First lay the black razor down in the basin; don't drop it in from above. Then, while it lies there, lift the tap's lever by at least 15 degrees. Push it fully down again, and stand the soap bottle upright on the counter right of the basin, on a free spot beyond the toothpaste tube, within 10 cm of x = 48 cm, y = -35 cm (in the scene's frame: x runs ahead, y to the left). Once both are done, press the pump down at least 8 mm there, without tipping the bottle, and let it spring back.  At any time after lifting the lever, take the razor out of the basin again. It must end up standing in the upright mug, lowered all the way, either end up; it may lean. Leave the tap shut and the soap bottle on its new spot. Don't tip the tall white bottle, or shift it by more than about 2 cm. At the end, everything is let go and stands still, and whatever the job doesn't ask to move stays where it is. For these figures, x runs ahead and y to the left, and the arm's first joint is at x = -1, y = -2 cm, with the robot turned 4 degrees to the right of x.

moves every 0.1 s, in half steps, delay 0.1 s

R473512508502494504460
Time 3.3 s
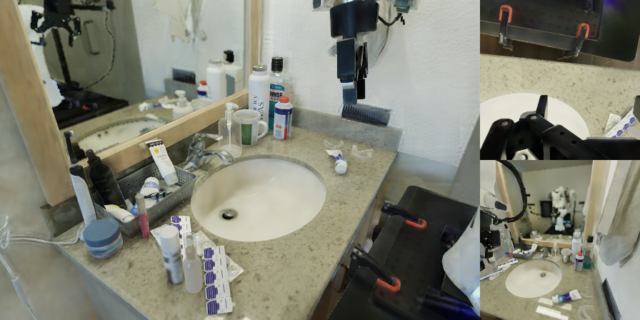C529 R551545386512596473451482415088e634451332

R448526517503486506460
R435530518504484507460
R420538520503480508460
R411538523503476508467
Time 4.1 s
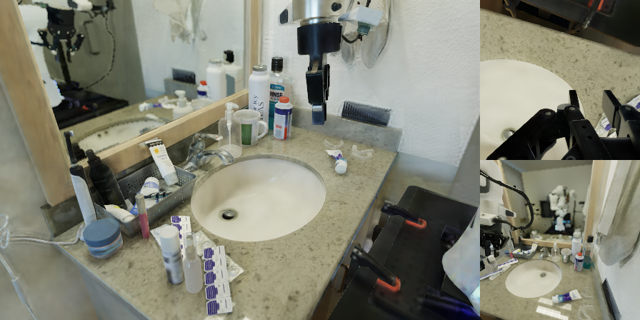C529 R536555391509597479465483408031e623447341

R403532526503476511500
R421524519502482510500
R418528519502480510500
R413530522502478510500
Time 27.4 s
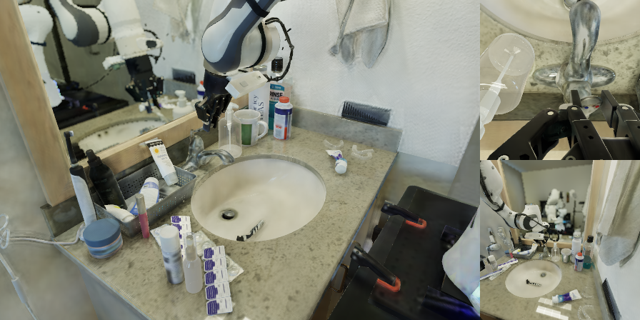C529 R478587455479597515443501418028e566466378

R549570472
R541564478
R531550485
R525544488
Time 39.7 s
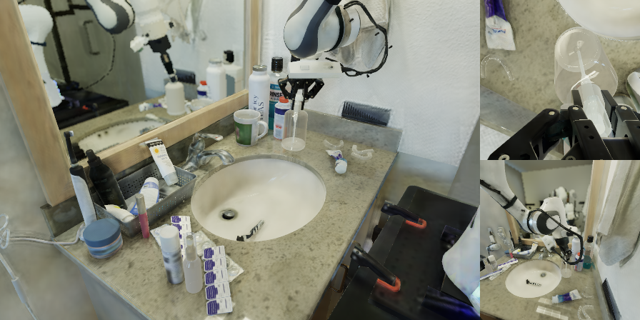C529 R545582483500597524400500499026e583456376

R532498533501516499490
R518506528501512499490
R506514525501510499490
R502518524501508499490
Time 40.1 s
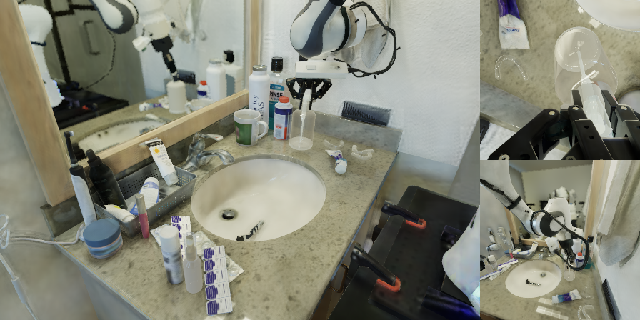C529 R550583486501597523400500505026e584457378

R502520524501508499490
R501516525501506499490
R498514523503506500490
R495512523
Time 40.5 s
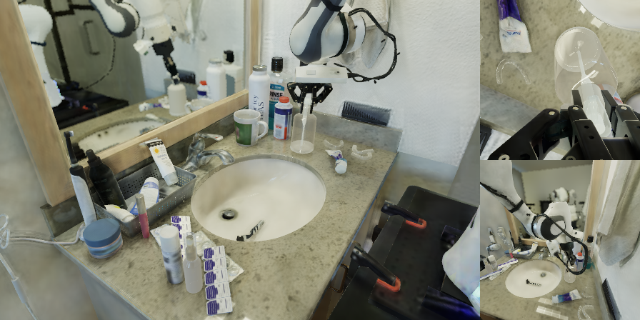C529 R552586486502597523400500507026e582458379

R492514520
R493510519
R493504519
R493504516
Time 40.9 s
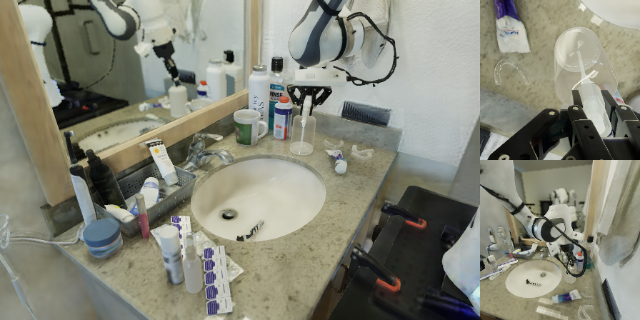C529 R552588487502597524400500508026e581459380

R495504514
R495504514
R495504514
R495504514
R497504511
R499504507
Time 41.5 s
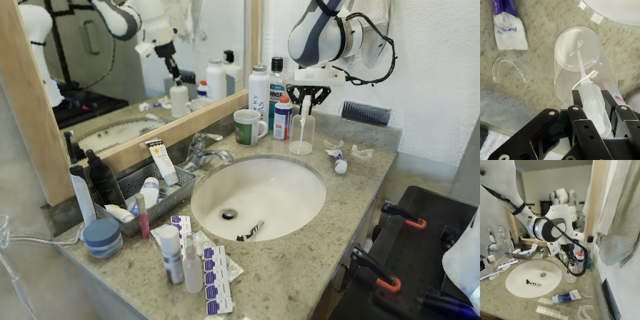C529 R551588488501597525400500508026e581459381

R499504501
hold
R500504497
R501504496
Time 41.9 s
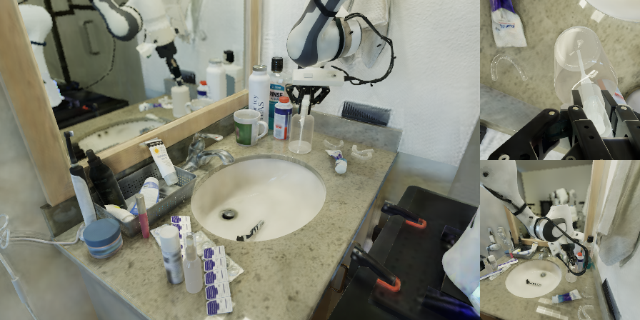C529 R551588489502597525400500508026e580460381

R501504496
R501504496499500499520
R501504496499500499520
R501504496499500499520
R501500496499500499513
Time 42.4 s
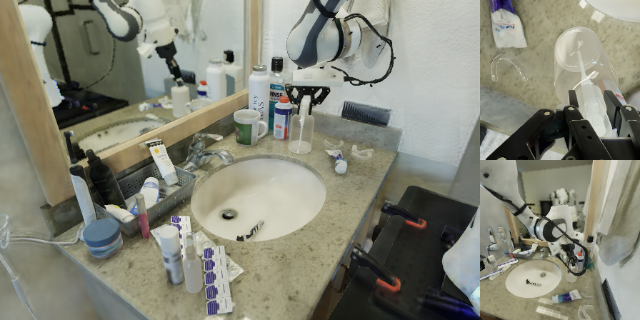C529 R551589489502597525400500508038e580460381

R500492500
R499488501
R500488500
R501490499
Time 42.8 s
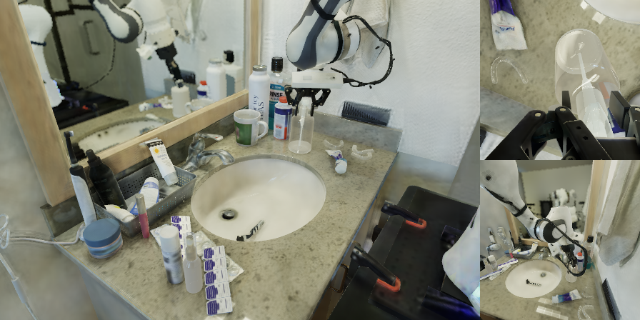C529 R551589489502597524400500509046e579460382

R503492497
R504492496
R504494496
R504494496
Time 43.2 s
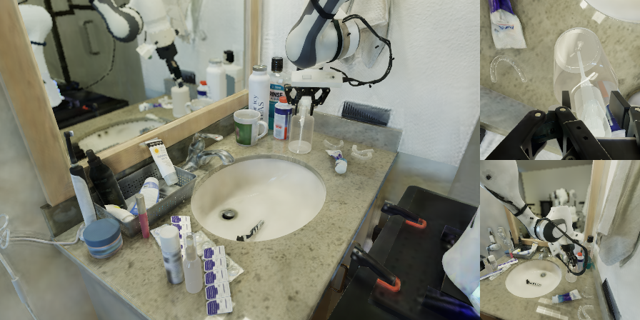C529 R550589489502597524400500509046e579460382

R503466500
R504440504
R503414508
R499400510
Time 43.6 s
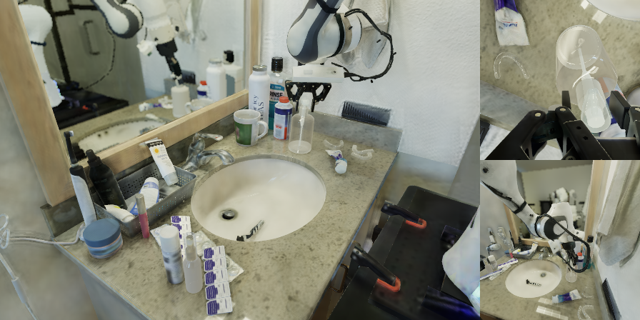C529 R551586489503597524400501509046e581459381

R494426503
R493460499
R491490495
R493506496
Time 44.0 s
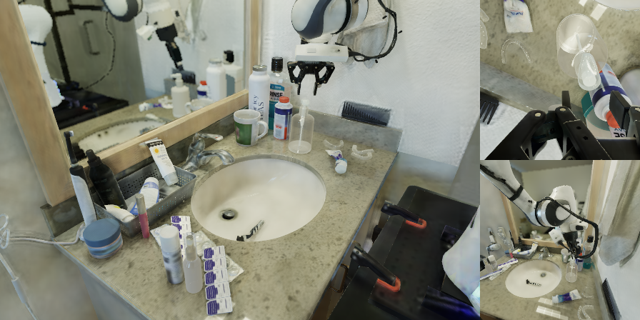C529 R552572491501597524400499509046e587455377

R493510496
R494510497
R496510499
R497510500
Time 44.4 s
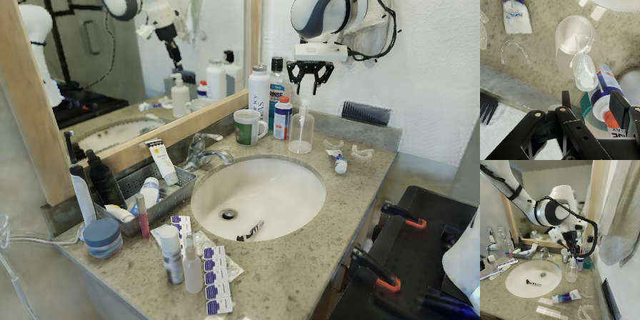C529 R551572490502597524400500508046e586455376

R500508503
R502504504
R500500506
R500498506
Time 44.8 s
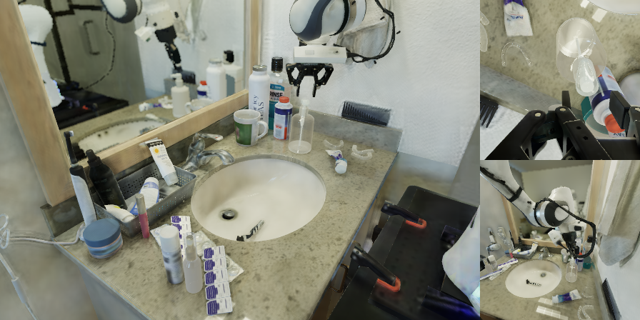C529 R551574490503597523400501509046e586455377

R497498506
R497498506
R497498503
hold
hold
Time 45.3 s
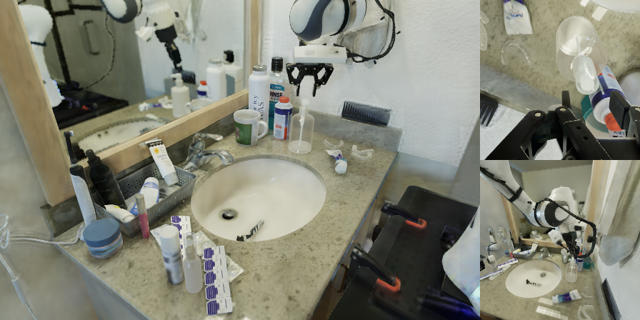C529 R551573491503597524400500509046e586456377

hold
hold
R500500500500500500460
R500500500500500500460
R500500500500500500460
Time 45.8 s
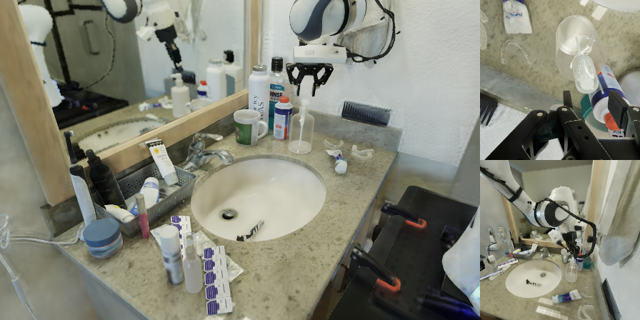C529 R551573491502597524400500508038e586456377

R500500500500500500467
R500500500500500500477
R500500500500500500486
hold
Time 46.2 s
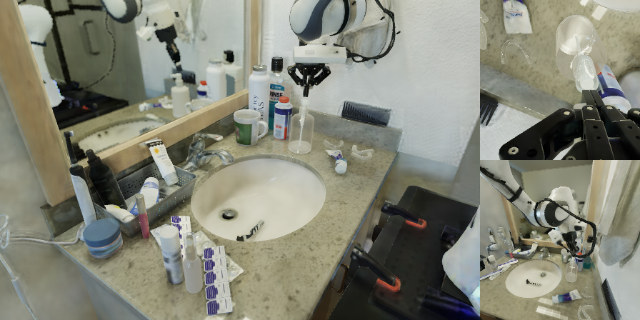C529 R551573491502597524400500508002e586456377

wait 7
R499518499
R500536497
R501548493
R503554489
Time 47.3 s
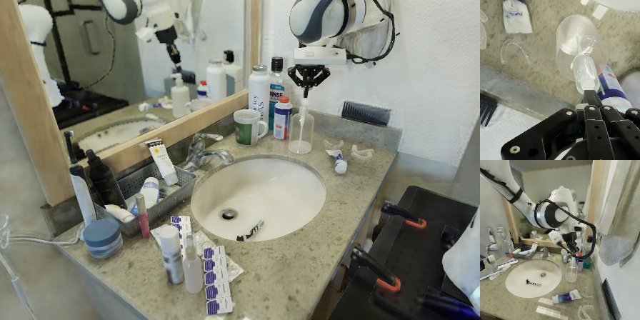C529 R551575491503597525400501508000e585456377

R501548487
R503540486
R505544483
R505550480496502502500
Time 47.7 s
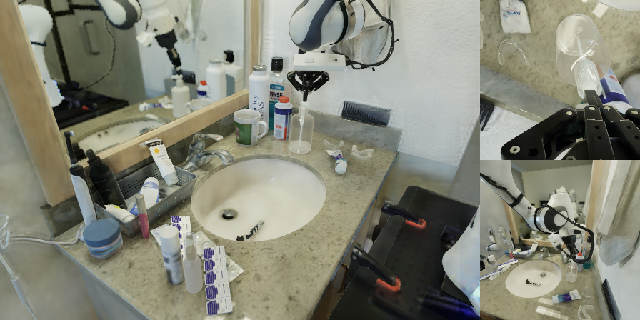C529 R551578491503596527400501508000e584457378

R507554479494502500500
R507558479494502500500
R507560476493502502500
R507560476493502502500
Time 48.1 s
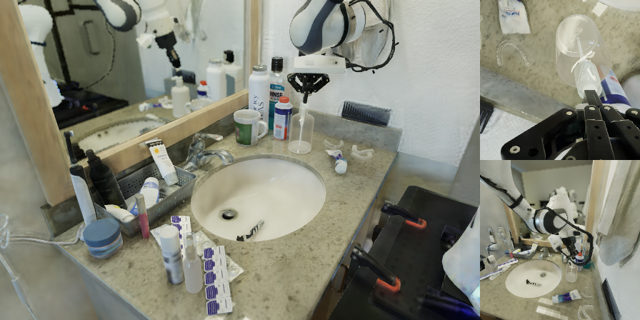C529 R551579491502596527400500508000e583457378

R508560474492502500500
R508560474491500497500
R509560473491500497500
R509560473491500497500
R509560473491500497500
R509560473491500497500
R509560473491500497500
R509560473491500497500
R508536474491500497500
R508512477491500497500
R508488477491500497500
R508464477491500497500
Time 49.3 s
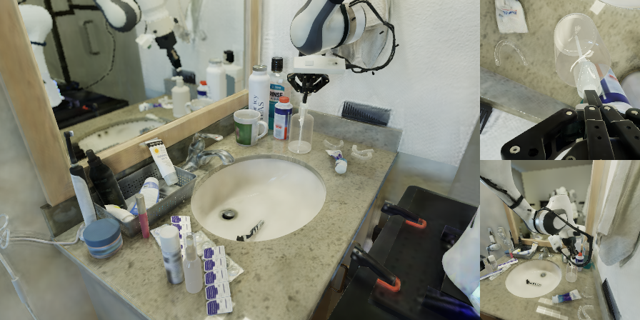C529 R551578491501596528400499508000e584457378

R493450455487504499500
R477442431484510499500
R460456415483512500500
R450470405484514502500
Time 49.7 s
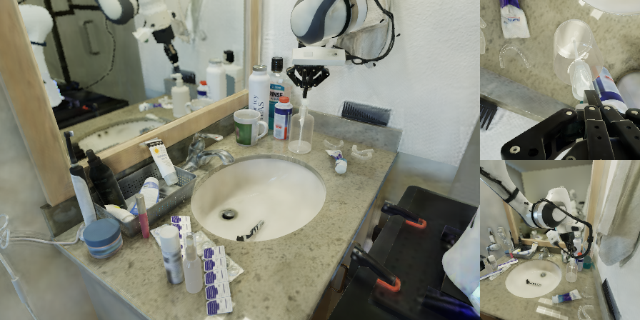C529 R549573487503597525401500511000e587455375

R450486402486514503500
R470496421487512502500
R473502419487512502500
R471504414486512503500
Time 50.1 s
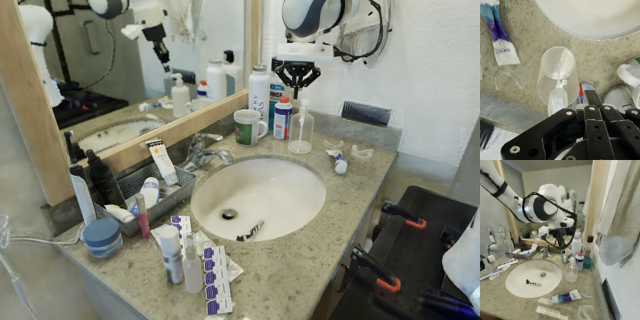C529 R540571477503598520401500517000e588453371

R461504405486514503500
R470500419487510502500
R469504417486510503500
R469510417485512505500
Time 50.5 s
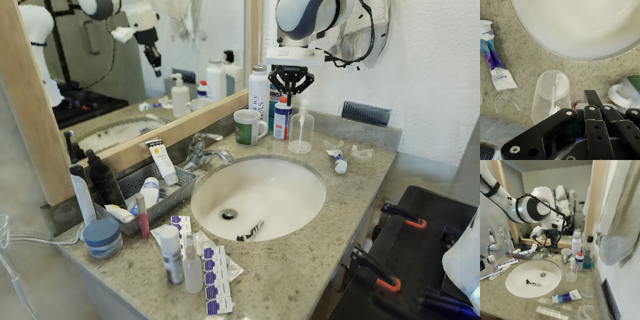C529 R534573467503599516403500523000e588452369

R463518409482516505500
R470514421485514505500
R469524423483514506500
R470536424482516507500
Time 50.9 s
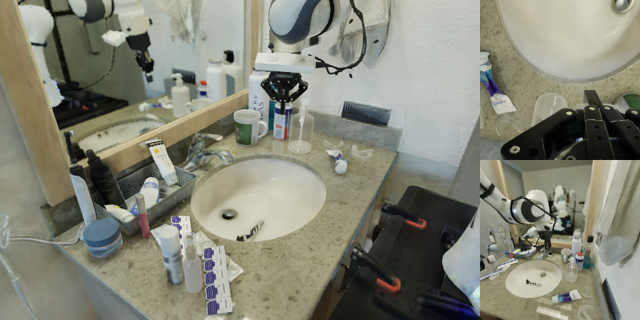C529 R529576458503599511404500529000e587452368

R467550421479518508500
R475542440483514506500
R476556450483514506500
R475568457483516506500
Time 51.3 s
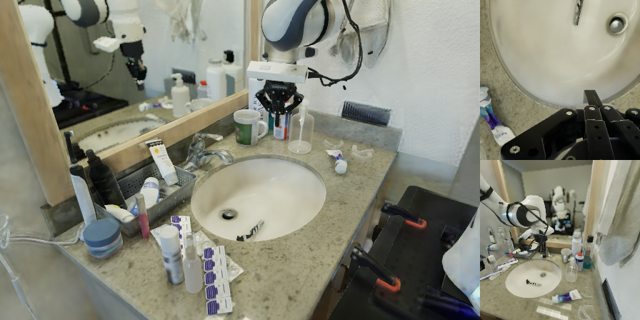C529 R525581450501600505406499535000e586452367

R474582458482516507500
R480568469487512507500
R483574478487510507500
R487578485486510509500
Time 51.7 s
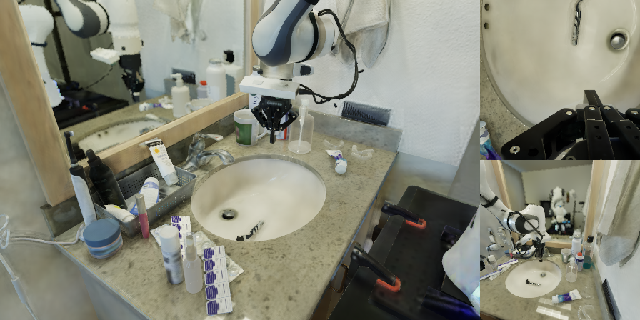C529 R521592443499600497410500543000e579456369

R487588485483510512500
R491570492487506510500
R489574495487506510500
R483576495487508510500
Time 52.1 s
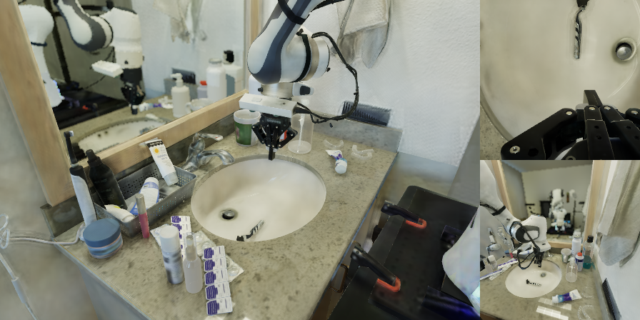C529 R521604440496599491413501549000e573460373

R480578495487508510500
R482570496489508509500
R482564499489506509500
R482552499490504510500
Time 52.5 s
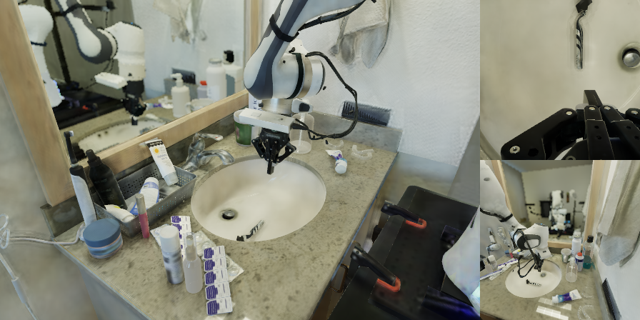C529 R520614438493599486416501554000e568465378

R482542502492504509500
R484534502492502509500
R484528502495502509500
R484524502495502509500
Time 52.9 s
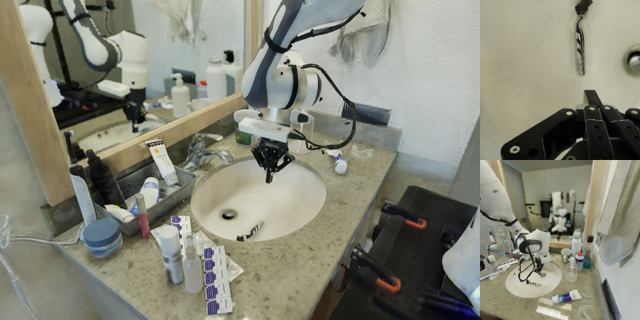C529 R519621438491598483417502556000e565469381

R484522502495502509500
R486522500495500509500
R486522500495500509500
R487516502496500507500
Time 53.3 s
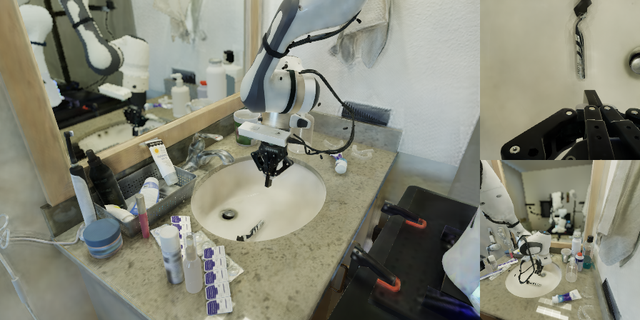C529 R519624437490598481418502557000e564471383

R487510502497500509500
R486504503499500507500
R487502502499498507500
R489500503499498507500
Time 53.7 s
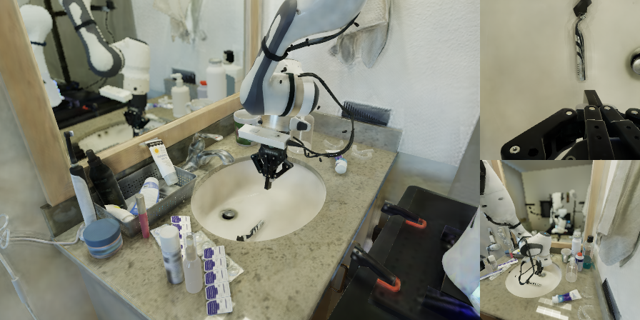C529 R519626437489598481418502558000e563472384

R490500502497498506500
R492502503
R496502502
hold
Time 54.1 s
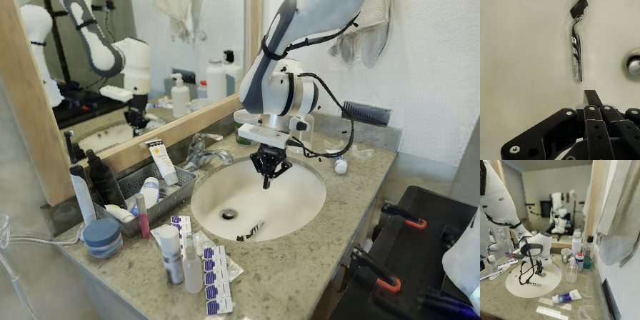C529 R517626438487597481418501557000e563472385

hold
R498498496
R498498496
R500498497
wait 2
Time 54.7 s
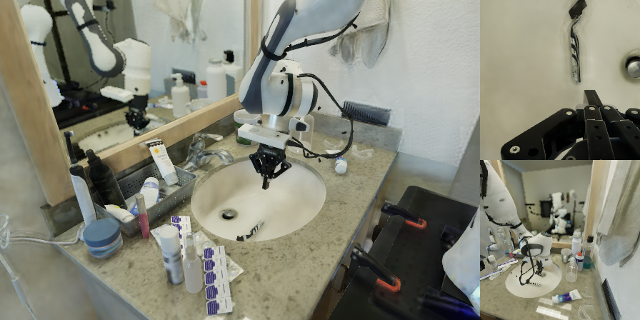C529 R517626438487597480418500557000e563473385

hold
hold
hold
hold
R496526493493498504534
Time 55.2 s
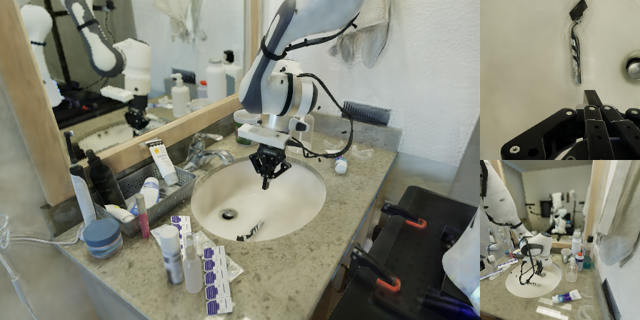C529 R517626437487597480418501557000e563473386

R490554485486496509534
R488560483487494510532
R486578483485492510522
R481586482482492513513
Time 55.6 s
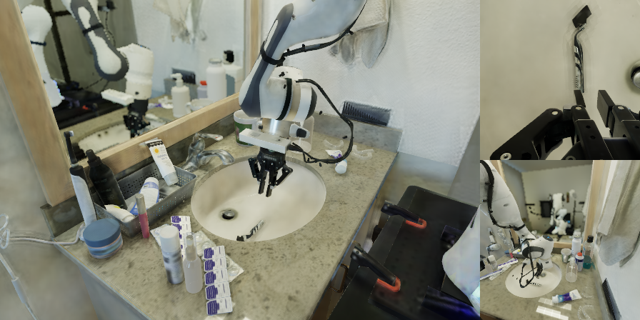C529 R516631435484595474417501556026e562476389

R476588479482490513500
R477584486485492513500
R480576489489494509500
R481564493493496507500
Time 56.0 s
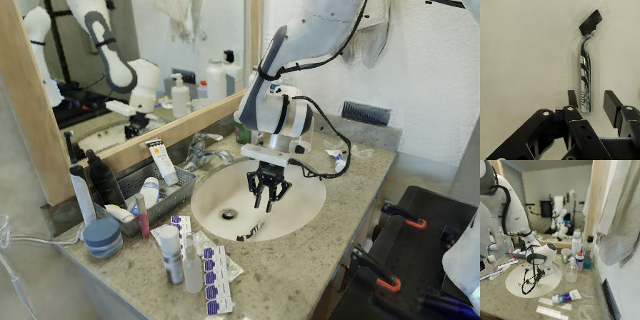C529 R515642432480592465415501552034e561485396

R483548495494498506500
R486538495
R489532497
R491528497
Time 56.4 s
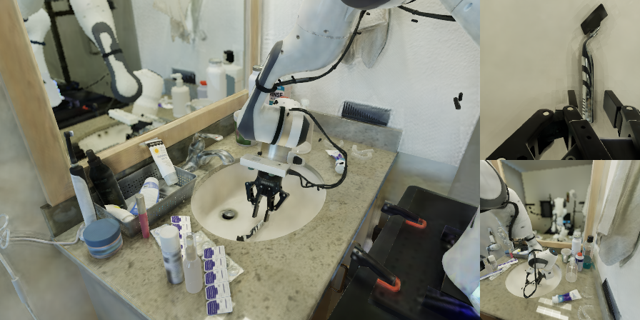C529 R513649431479590462414501551034e560491400

R493526499
R494524497
R496524499
R497524500
